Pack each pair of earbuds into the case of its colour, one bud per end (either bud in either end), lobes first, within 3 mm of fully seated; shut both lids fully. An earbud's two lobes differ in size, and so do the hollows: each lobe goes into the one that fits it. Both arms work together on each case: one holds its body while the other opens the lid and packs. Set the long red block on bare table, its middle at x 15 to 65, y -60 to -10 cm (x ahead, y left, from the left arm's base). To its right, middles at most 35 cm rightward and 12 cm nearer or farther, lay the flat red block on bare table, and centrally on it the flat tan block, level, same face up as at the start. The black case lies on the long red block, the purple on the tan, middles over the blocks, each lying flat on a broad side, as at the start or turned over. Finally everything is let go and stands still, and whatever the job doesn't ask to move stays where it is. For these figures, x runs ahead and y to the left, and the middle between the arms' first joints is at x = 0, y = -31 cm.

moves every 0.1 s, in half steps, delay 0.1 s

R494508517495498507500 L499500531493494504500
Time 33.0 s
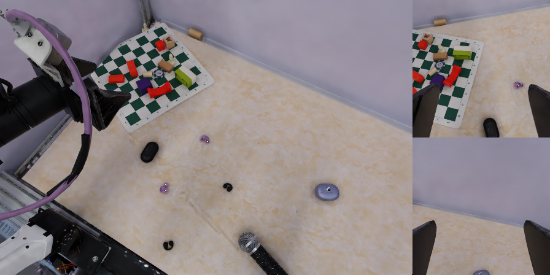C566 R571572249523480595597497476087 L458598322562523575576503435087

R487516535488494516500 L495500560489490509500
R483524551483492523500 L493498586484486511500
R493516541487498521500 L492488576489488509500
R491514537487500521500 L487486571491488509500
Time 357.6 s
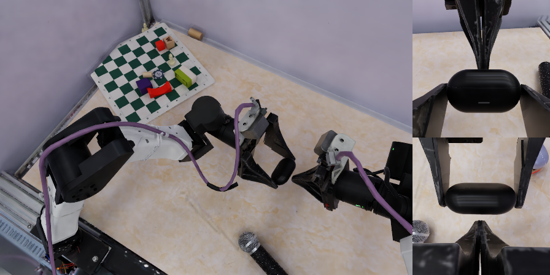C566 R545636286427550547557504582000 L543636289581489442442499419069

R502494499
R505500502
R504508503
R504508503
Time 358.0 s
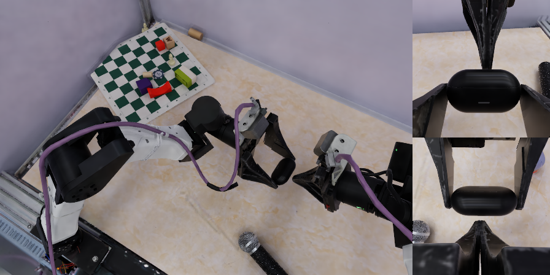C566 R545634286429551549557502582000 L543636289581489442442499419069

R501506502
R501506502
R501506502
R501506502
R501506502
R500506500
R500506500
R500506500
R500506500
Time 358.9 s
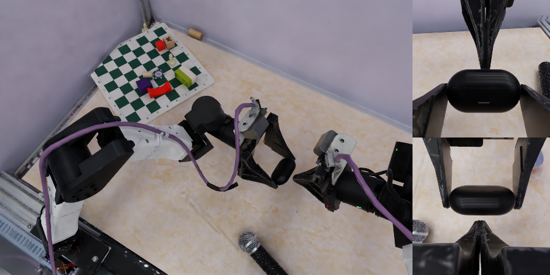C566 R546634286429551549558501582000 L543636289581489442442499419069

R500506500
R500506500
R500506500
R500506500
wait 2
R519488485
R541474470
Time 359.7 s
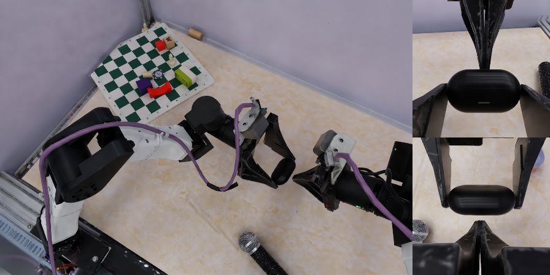C566 R546635286429551549557502582000 L543636289581489442442499419069

R556460457496508500540
R566444450495514498540
R553452447489522497540 L503504530498490505490
R540458445488526495540 L508510560497478511490
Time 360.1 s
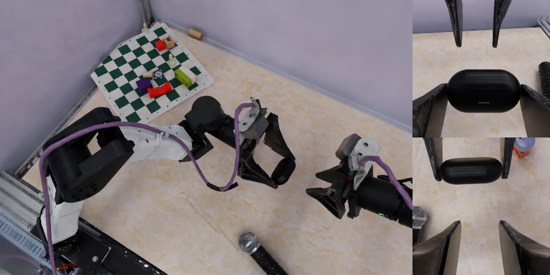C566 R555632283433554551562503578040 L543636289581489442442499419069

R532464450489526492540 L512512571495474512490
R534466451488532491533 L511512594497464515490
R540476448484538493510 L507512604500460516490
R539488451483538494505 L505512596500462516490
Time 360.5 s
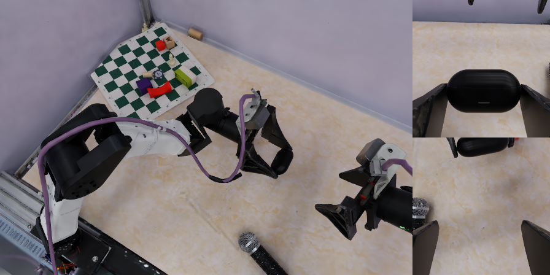C566 R560628278441557557571503571084 L544639297586493450449493414069

R542488452483540494500 L497512598501460518490
R543486453485542494500 L492508601504460519490
R538484458487540493500 L491502590507464517490
R542484456490542494500 L483504592509464520490
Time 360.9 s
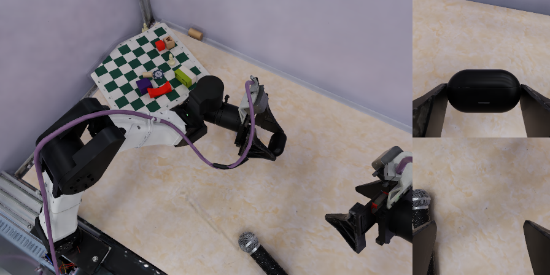C566 R566627272452563561581507558087 L544644310594502465466487407069

R543480458492544493500 L474508593510464522490
R539484460492542493500 L471508580509468520490
R541482459493544492500 L463512582509468525490
R541482459493544492500 L456514582510470526490
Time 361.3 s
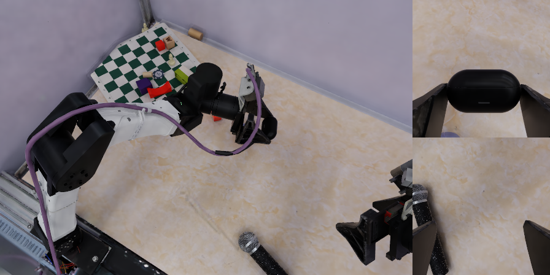C566 R571626267464567565590508542087 L541648322597514480482485403069

R540484461496542493500 L458510572509474525490
R542482460496544493500 L448510570510474526490
R542482460497546495500 L440512568511474528490
R539482462499542494500 L444508559510478526490
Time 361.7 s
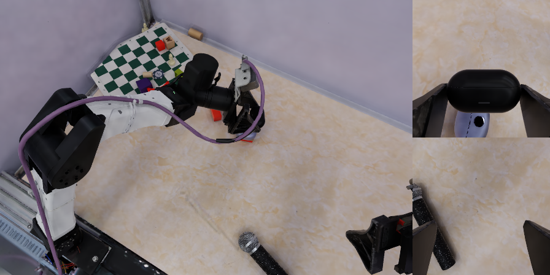C566 R575625262477570567596507526087 L535654332596527494498485401069

R540482461499544494500 L436506558512478530490
R539480460501546493500 L431506557511480533490
R537482463502544495500 L432504550510482531490
R528484473502534495500 L422506546509484532490
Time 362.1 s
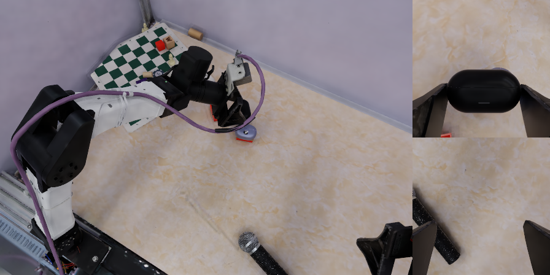C566 R579624256490572569599506508087 L526658340591542505511488401069

R522486486502522495500 L415508541508486535490
R517488493502514495500 L418506534507488533490
R513490495504510495500 L414502530508490535490
R513490495504508495500 L414498523507492533490
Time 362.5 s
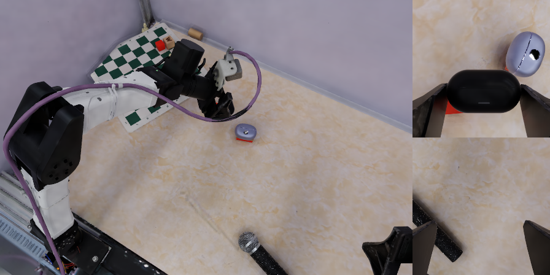C566 R581624254496572569600506500087 L515663346582557512520491402069

R511490496504508495500 L418496518506494531490
R510488497504506495500 L434490514506496524490
R506490499503504496500 L456498511505498518490
R503494498 L472504507504500511490
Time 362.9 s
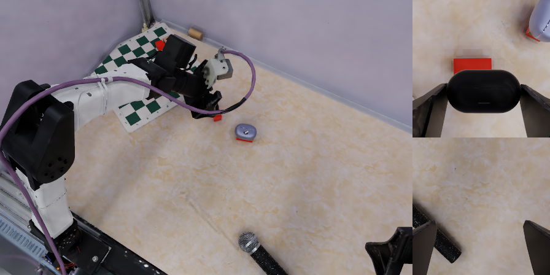C566 R582623254499572570600505497087 L505665349572568515525495403068

L483506507505500509490
L489508509506500506490
L491512509505500504490
L490516508
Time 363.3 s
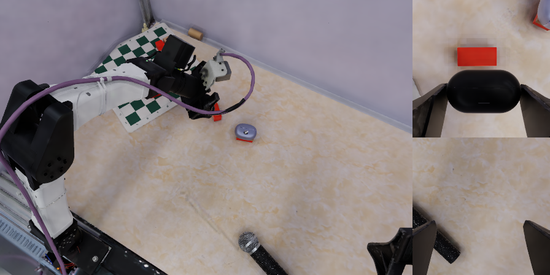C566 R583622254500571570600504496087 L503667349568571516526497403069

L492522507502500503490
L492526507
L492530507500500504490
L493528504
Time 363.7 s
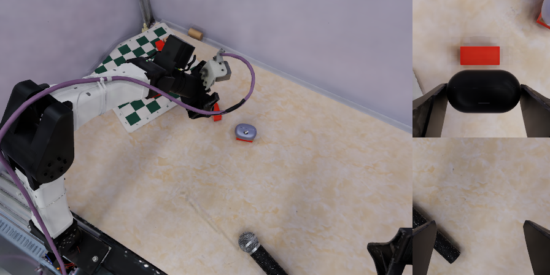C566 R583622254500571570600504496087 L502667350568571517526499404069

L492530502
L494528501
L494528501
L494528501
L494528501
L494528501
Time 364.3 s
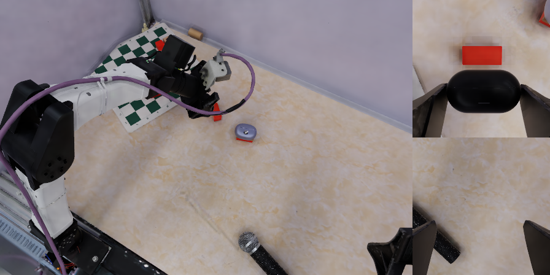C566 R583622254500571570600504496087 L502667350567572518526499404069

L494522501
L495512498
L495506496
L499504494
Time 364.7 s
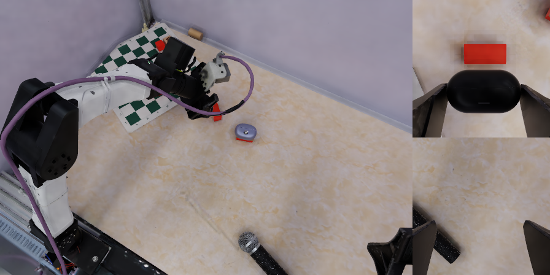C566 R583622254500571570600504496087 L502670351567572518526499404069

L500502496
hold
L502496499
L501496497
L501498497
hold
hold
L502496499
L502496499
L502496499
L502496499
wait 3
L523500503
L542504506
L543504508
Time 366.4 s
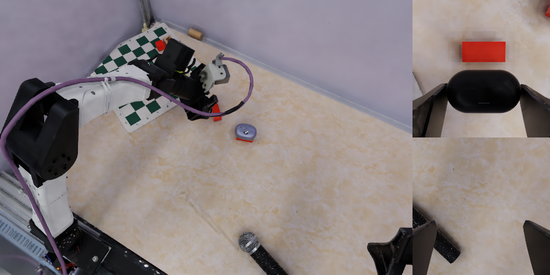C566 R583622254500571570600504496087 L501671351566573517526499403069

L551508513
L549508514
L542504518
L530510517503494501490
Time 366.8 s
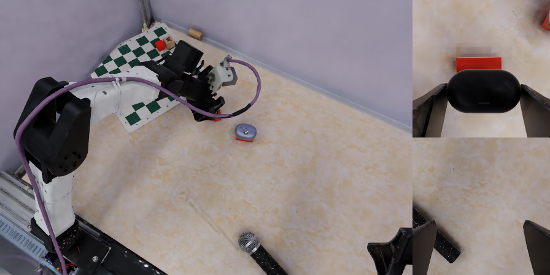C566 R583622254500571570600504496087 L507673351567573515524498403069

L519512514503494501490
L516510516503494501490
L516512516504494500490
L515514515503494498490
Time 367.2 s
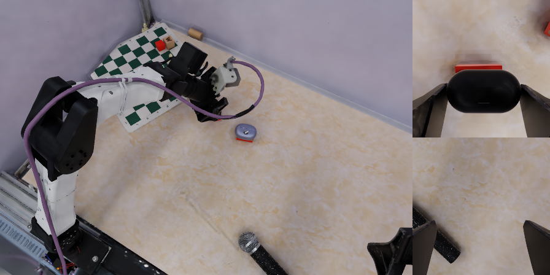C566 R583622254500571570600504496087 L508675351566573515525498403069

L514512513503496498490
L512516509
L508524507
L506526503
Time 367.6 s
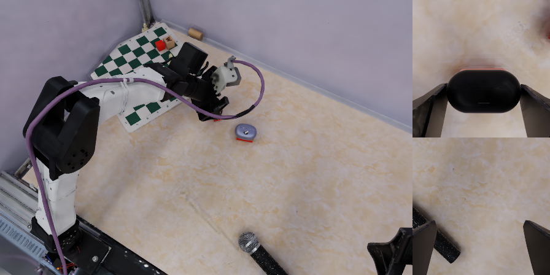C566 R583622254500571570600504496087 L509675353567572517525499403069

L505526502
L504522500
L503520498
L503520498
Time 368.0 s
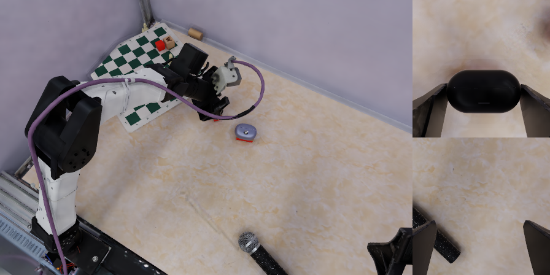C566 R583622254500571570600504496087 L510676353568571517525500403069

L503522498497496504490
L503520496497496504490
L501514497
L499504498
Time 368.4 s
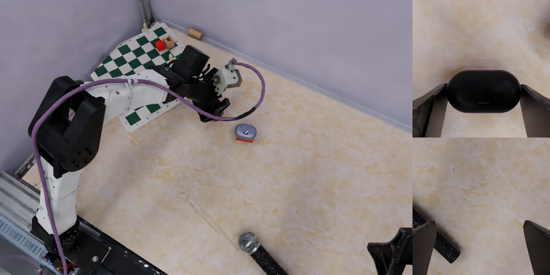C566 R583622254500571570600504496087 L510678353567572517526499403069

hold
L497504499
L497504499
L497502499
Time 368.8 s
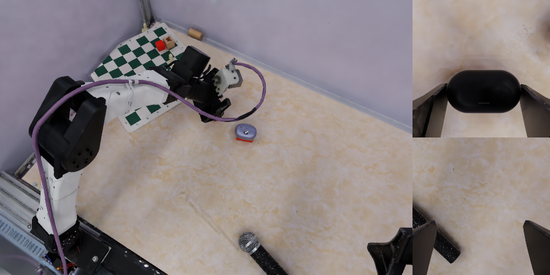C566 R583622254500571570600504496087 L510678353567572518527499404069

L496504497
L497502499
L497502499
L496502497
L496502497
L497502499
L497502499
L497502499
L497502499
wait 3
L497502499
L497502499498500501519
L497502499498500501519
L497502499498500501518
hold
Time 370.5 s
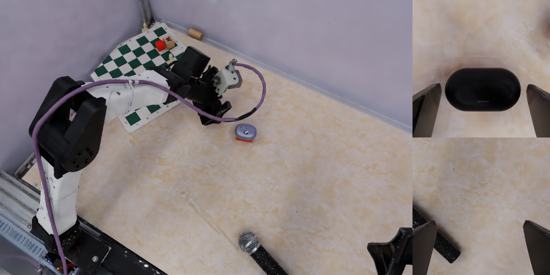C566 R583622254500571570600504496087 L510679353566573517527499404085

L506494503
L506492503
L506492503
L506492503
L506492503
L506492503
L506492503
L506494503
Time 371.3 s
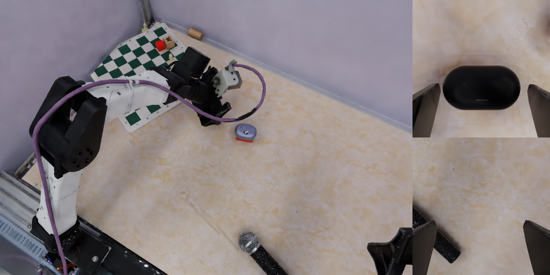C566 R583622254500571570600504496087 L509679352565574517527498404086

L505494502
L504496500
L503496501
hold
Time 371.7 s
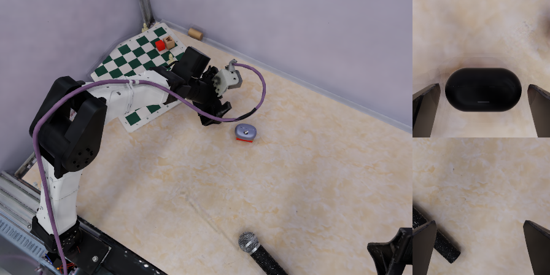C566 R583622254500571570600504496087 L510679353566573518527499404086

hold
hold
hold
hold
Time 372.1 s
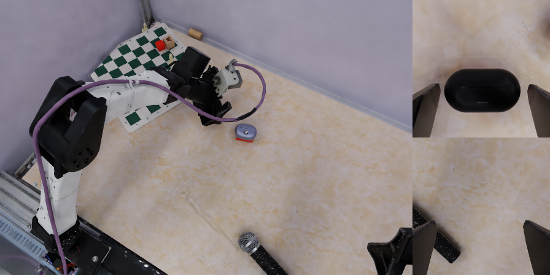C566 R583622254500571570600504496087 L510679353566573517527499404086

L500476500
L501454502
L501430502
L503404505
L497384504
L488372500503498498500
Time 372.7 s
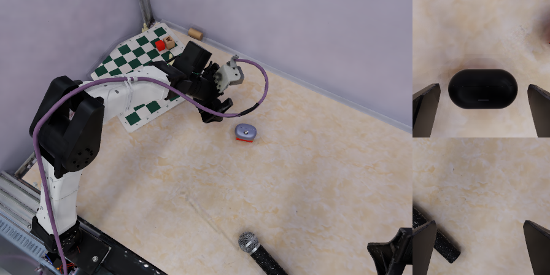C566 R583622254500571570600504496087 L511675353566574516527498404086

L448360497503488498500
L413352496504478500500
L419382499504478500500
L395398497503470501500
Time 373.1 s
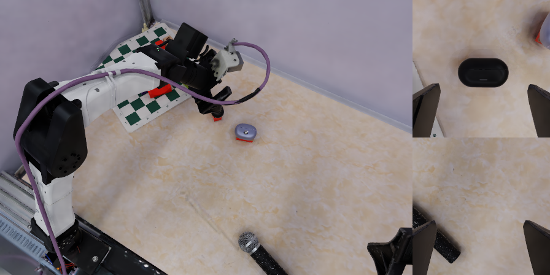C566 R583622254500571570600504496087 L507658353566572519529499404086

L378428486496466505500
L397466480491472509500
L424474487495478507500
L462484494498486505500
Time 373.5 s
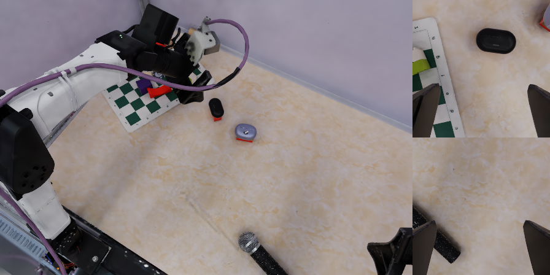C566 R583622254500571570600504496087 L494647354565571527540499408086

L475498489497490506500
L478502489497492506500
L480500488498492505500
L483498491498494505500
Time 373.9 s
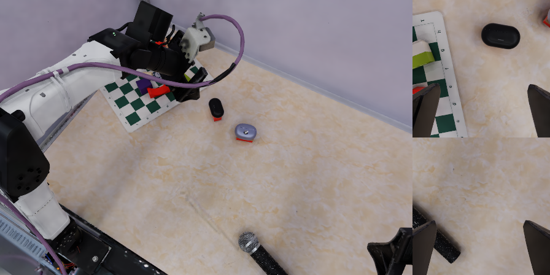C566 R583622254500571570600504496087 L491647353563572529543498410086

L490490494
L496486500
L499490503
L502494503
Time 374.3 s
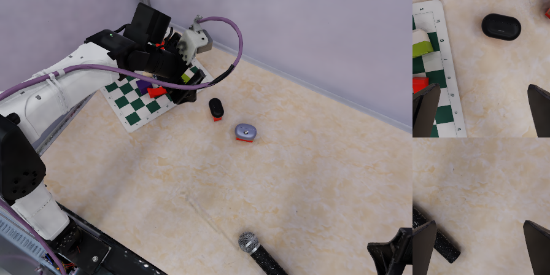C566 R583622254500571570600504496087 L489647352561574529545499411086

L502494503
L504496503
L504496503
L504496503
L502496503
L502496503
L504496503
L504496503
L504496503
L502496503
L504496503
L504496503
L504496503
L503498501
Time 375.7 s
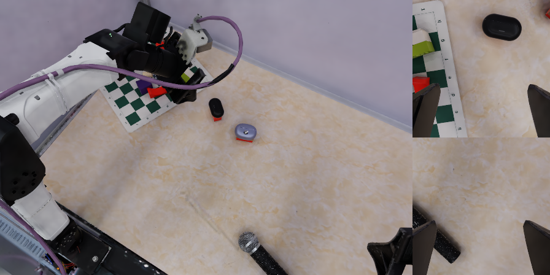C566 R583622254500571570600504496087 L489646352561574530545499411086

hold
hold
hold
hold
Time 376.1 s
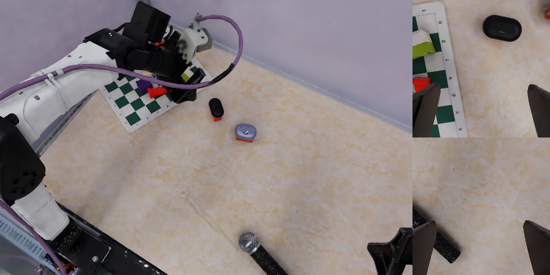C566 R583622254500571570600504496087 L489646352561573530545499411086

hold
hold
hold
hold
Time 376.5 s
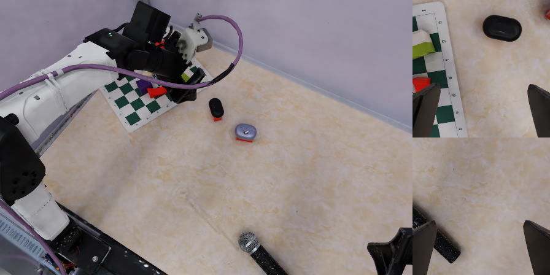C566 R583622254500571570600504496087 L489646352561573530545499411086

hold
hold
hold
hold
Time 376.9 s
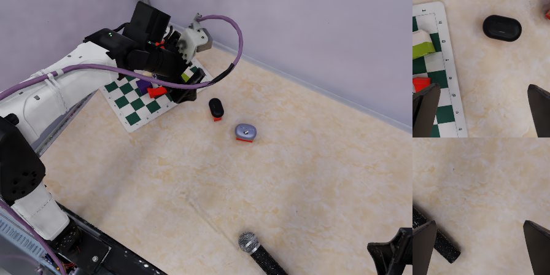C566 R583622254500571570600504496087 L489646353561573530545499411086

done
